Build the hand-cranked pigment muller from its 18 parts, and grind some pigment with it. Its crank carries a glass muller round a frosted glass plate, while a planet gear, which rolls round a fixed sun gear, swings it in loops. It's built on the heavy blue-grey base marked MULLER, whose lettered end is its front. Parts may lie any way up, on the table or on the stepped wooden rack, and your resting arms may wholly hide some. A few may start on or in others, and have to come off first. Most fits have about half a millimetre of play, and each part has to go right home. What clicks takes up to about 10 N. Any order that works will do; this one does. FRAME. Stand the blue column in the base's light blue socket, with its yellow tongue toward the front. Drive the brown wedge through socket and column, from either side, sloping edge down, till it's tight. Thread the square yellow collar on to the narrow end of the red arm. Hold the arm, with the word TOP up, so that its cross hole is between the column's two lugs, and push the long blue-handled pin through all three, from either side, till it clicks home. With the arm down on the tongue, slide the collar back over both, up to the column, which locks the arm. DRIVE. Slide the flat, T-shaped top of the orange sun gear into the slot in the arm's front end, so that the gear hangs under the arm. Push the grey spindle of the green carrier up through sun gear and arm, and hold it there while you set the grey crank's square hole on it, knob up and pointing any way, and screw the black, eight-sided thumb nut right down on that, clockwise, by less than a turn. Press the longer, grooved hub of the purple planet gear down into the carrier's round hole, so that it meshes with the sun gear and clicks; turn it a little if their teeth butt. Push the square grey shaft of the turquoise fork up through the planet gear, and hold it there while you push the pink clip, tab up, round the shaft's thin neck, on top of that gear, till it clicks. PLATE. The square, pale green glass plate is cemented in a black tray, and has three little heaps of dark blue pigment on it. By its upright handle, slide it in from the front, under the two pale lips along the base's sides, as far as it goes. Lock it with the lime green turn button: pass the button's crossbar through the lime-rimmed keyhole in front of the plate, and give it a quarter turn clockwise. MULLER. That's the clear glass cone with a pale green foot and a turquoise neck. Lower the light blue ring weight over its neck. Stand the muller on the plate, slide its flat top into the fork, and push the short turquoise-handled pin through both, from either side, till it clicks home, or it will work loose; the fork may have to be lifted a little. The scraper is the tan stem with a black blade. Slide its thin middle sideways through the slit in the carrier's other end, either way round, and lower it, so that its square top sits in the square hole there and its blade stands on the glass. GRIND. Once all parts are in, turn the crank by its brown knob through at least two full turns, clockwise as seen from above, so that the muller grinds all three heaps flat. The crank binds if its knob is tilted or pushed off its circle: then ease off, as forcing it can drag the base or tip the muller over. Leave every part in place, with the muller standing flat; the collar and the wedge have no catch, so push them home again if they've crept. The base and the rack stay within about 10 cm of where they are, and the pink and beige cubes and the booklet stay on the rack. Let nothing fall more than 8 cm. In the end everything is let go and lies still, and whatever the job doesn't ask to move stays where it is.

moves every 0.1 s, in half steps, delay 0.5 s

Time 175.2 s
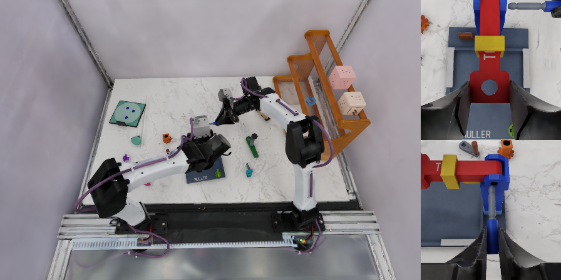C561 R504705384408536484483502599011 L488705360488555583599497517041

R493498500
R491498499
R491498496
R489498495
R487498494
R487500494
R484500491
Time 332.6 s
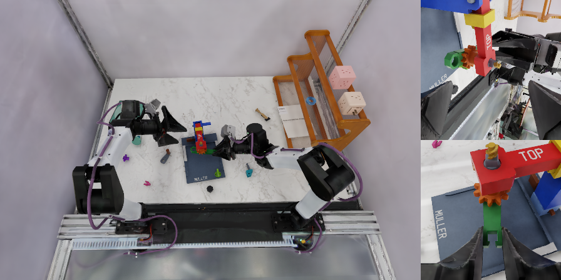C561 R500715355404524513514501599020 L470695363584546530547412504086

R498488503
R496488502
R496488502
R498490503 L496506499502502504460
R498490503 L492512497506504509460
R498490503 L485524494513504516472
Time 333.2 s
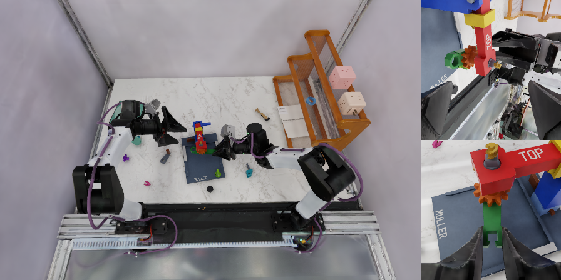C561 R500714354404525513514501599020 L470695363584546530547412504086

R498490503 L476532493517506524500
R498490503 L465546490523506533500
R498490503 L456558489529506542500
R496490502 L449568489533506547500
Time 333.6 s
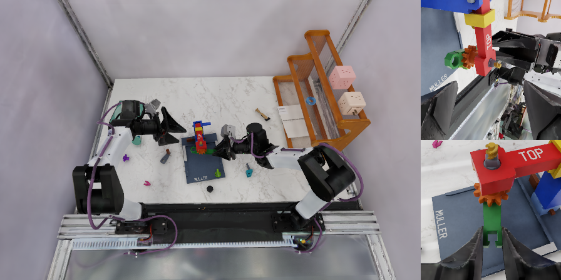C561 R500714354404525513514501599020 L470695363584546530547412504047

R496492502 L446570490535508551500
R498492503 L442570492537508552500
R498492503 L440570495537508552500
R498492503 L439570497538508553500
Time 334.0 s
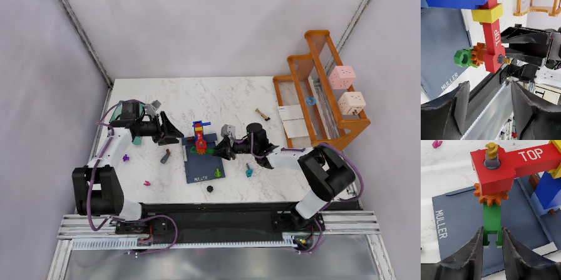C561 R500714354404525513514501599020 L468699361581550531554416494046

R496492502 L440568502540508555500
R498492503 L439564507542508556500
R498492503 L438562508543508554500
R498492503 L437560510543508554500
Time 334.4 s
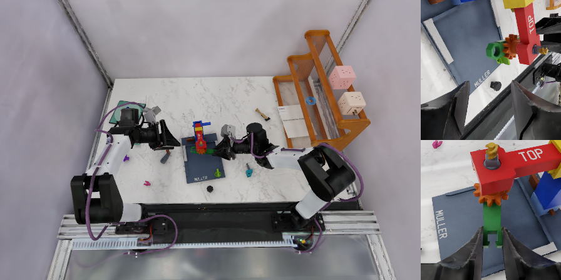C561 R500714354404525513514501599020 L462707357572560535568430480046

R498492503 L439558511543508554500
R498494503 L450540516534506543500
R498494503 L452534520530504541500
R498494503 L455528522530504538500
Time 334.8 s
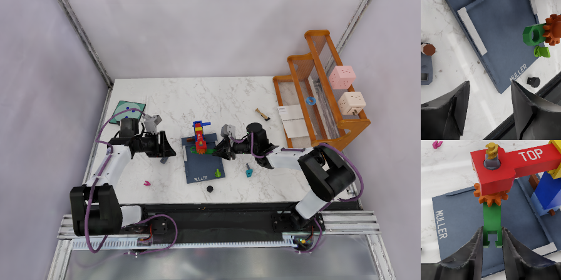C561 R500714354404524513514501599020 L456717354561567541579449466046

R499494504 L457532516528502537500
R499494504 L464522517521502529500
R499496504 L467516519521500526500
R498496503 L471512521520500524500
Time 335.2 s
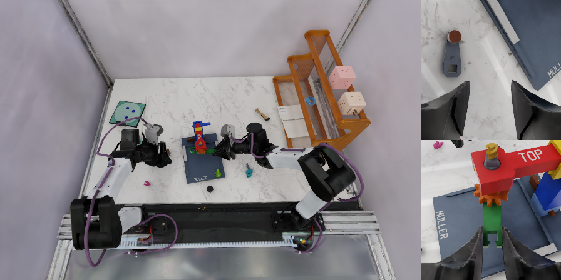C561 R500714354404524513513501599020 L451724352551571548584468457046

R498496503 L471516514517500524500
R498496503 L472516512517500524500
R499496504 L476510517515500520500
R499496504 L477510516515500520500
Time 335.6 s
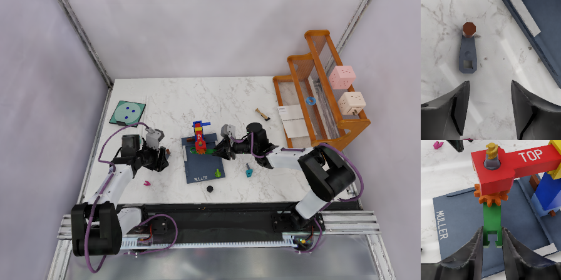C561 R500714354404524513513501599020 L447728352545572553586481452046

R498496503 L477510516515500520500
R499496502 L478508514514500519500
R498496503 L481504514511498515500
R499496504 L484500516508498513500
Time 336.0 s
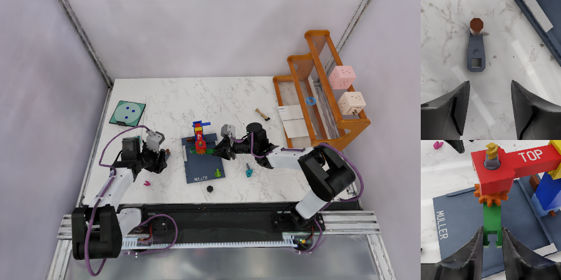C561 R500714354404524513513501599020 L445730351541571556586489450046

R499496504 L487500515506496512500
R499496504 L486502513505496511500
R499496504 L488502514505496511500
R499496502 L489502512504498508500
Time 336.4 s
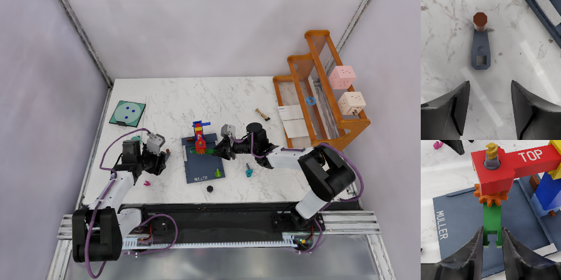C561 R500714354404524513513501599020 L444731351539571558586494449046

R499496502 L492502509504498505500
R499496502 L495502504
R499496502 L497504501
R498496503
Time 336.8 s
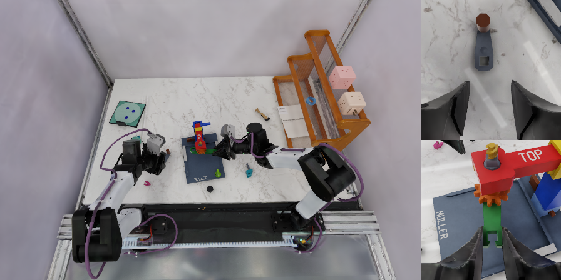C561 R500714354404524513513501599020 L443731352537571560586497450046

R498496503 L501502498
R499496504 L502502497
R499496504
R499496504
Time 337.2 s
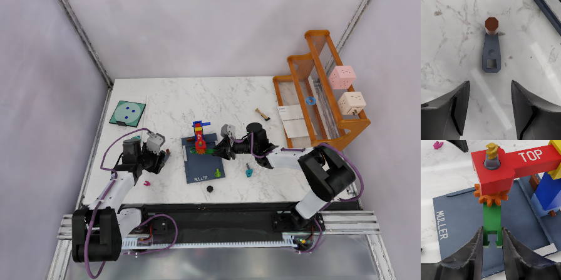C561 R500714354404524513513501599020 L442731353535571562587501450046

R499496502
R499496502
R499496502 L505506506
R499496504 L509512511
R499496504 L513520516
R501496503 L512520518
R499496502 L510514521
R499496502 L507510522
R499496502 L506504519
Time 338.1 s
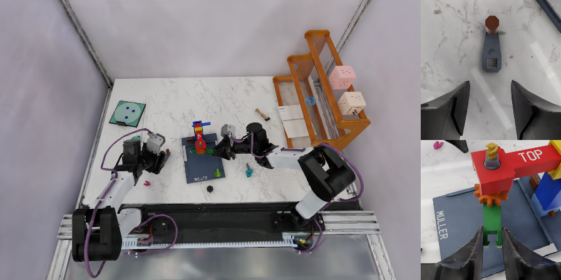C561 R500714354404524513513501599020 L442732354535571561586501450046

R499496502 L505506518
R501496503 L506506516
R499496502 L506510516
R501496503 L505506513
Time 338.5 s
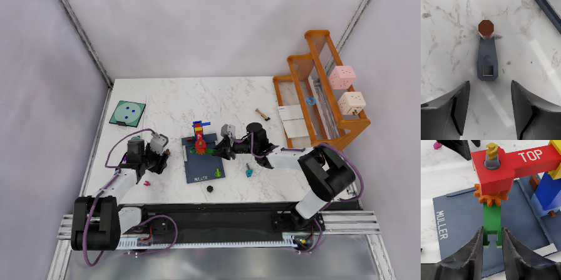C561 R500714354404524513513501599020 L444736355536572560586500448046

R499496502 L502502511
R499496502 L500500507
R499496502 L499500504
R499496502
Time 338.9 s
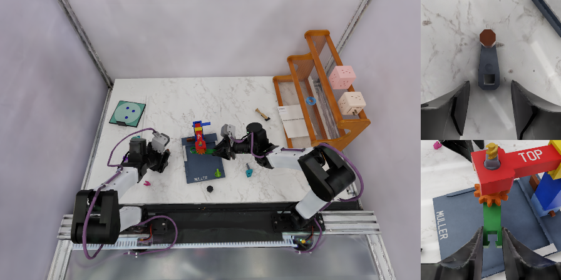C561 R500714354404524513513501599020 L445737357536571560586500449046

R499496504
R499496502
R501496503
R499496502
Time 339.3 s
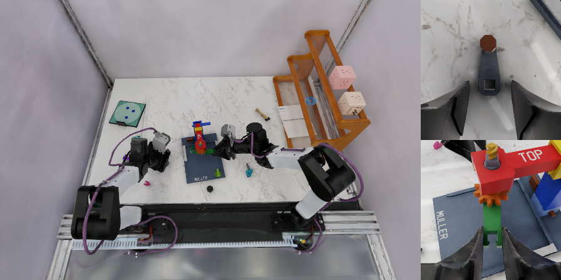C561 R500714354404524513513501599020 L445738358536571561586501449046

R501496503 L500500500498500499460
R499496502 L500500500498500499460
R499494502 L500500500500502500467
R499496502 L501500498500502500477
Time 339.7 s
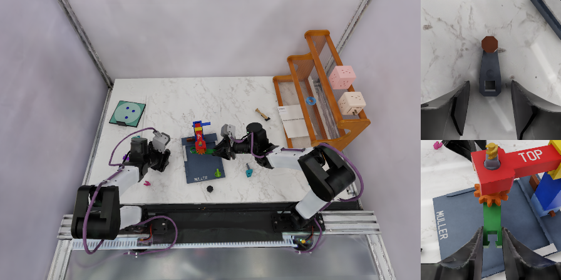C561 R500714354404524513513501599020 L445738358535571561587500450046

R499496502 L501500498500502500477
R499496504 L500500500500502500477
R499496502
R499496502
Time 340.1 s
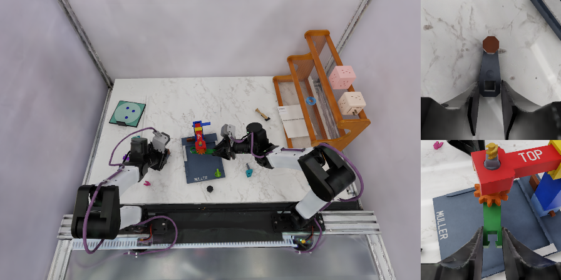C561 R500714354404524513513501599020 L445738358535571561587500450023

R499496502
R501496503
R499496504
R499496502
R499496502
R499496502
R499496504 L503484499
R499496502 L503470499
R499496502 L506452499498506499490
R499496502 L510434502501510498490
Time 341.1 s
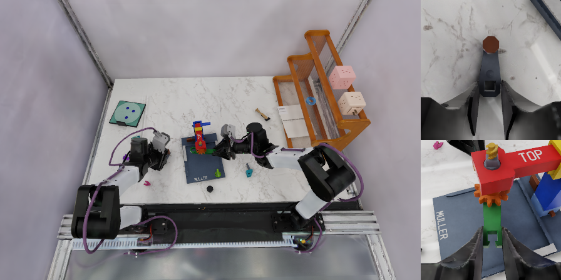C561 R500714354404524513513501599020 L445738358535571561586500450023

R499496502 L521420508502522497490
R499496502 L530418506502532497490
R499496502 L539418500498542496490
R499496504 L543416494496550495490
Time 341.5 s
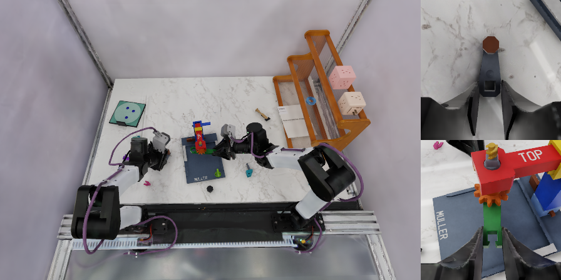C561 R500714354404524513513501599020 L445737357536572559586499449023

R499496504 L548416490496556495490
R499496502 L552420485493558495490
R499496502 L553422480492560494490
R499496502 L555420477492560494490
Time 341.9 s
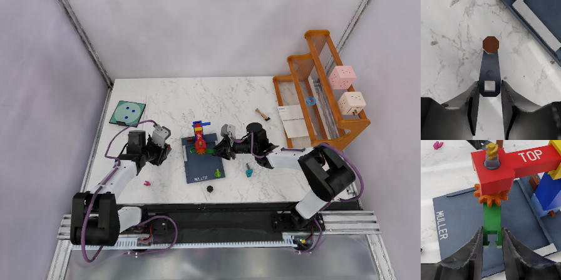C561 R500714354404524513513501599020 L448725360543571556580499440023

R501496503 L556420476492562494490
R499496502 L557418471492562494490
R499496502 L556418468490562493490
R499496502 L554418467490562493490
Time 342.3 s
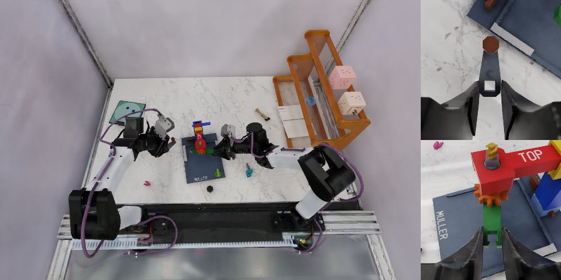C561 R500714354404524513513501599020 L454712362556570543562498422023

R499496502 L563424461490562493490
R499496502 L571430457492560494490
R499496502 L584446449495556497490
R499496502 L589460445498550499490
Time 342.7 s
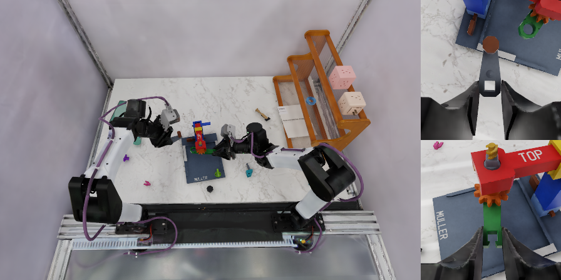C561 R500714354404524513513501599020 L461700364566570526538497408023

R499496502 L576472450498538499490
R499496502 L571486461500526500490
R499496502 L560494473500518500490
R499496502 L553500480500512500490
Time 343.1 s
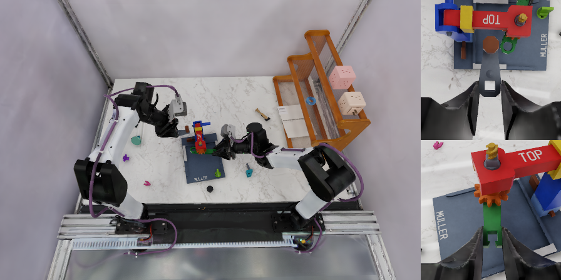C561 R500714354404524513513501599020 L471690364571570506511497401023

R499496502 L543508491
R499496502 L532512500
R501496503 L524516500
R499496502 L518522498
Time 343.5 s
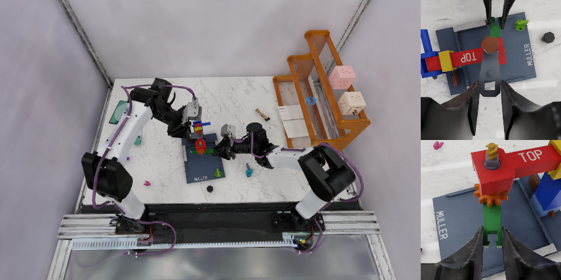C561 R500714354404524513513501599020 L483688358571570493492498400023

R499496502 L513522495498496503490
R499496502 L508520496
R501496503 L503522495
R501496503 L499522494498496503490
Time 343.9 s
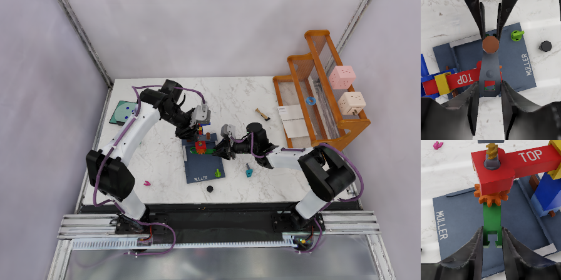C561 R500714354404524513513501599020 L489689358572569491488500401023

R499496502 L499520494
R499496502 L499512494
R499496502 L499506494
R499496502 L499502494
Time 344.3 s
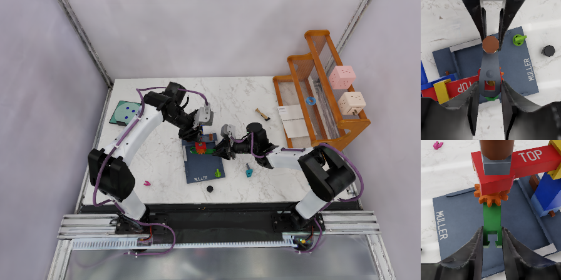C561 R500714354404524513513501599020 L491692358572569491488499401023

R499496502 L498502492
R499496502 L498502492
R499496502 L498498492
R499496502 L498494496
